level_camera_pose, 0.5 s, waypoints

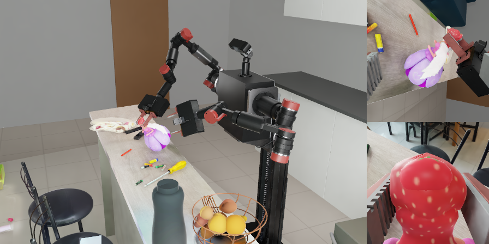R -207 656 1783, -49 58 -65, -80 -1 60, 38. L -48 594 1594, -67 46 58, -23 -88 43, 70. Camera 837, 0 34 94, 100 0 0
R448664696451558435420499560038 L488648649433546558477412543070

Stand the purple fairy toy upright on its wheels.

R452656699441519422420499560032 L488648648432546558477412542070
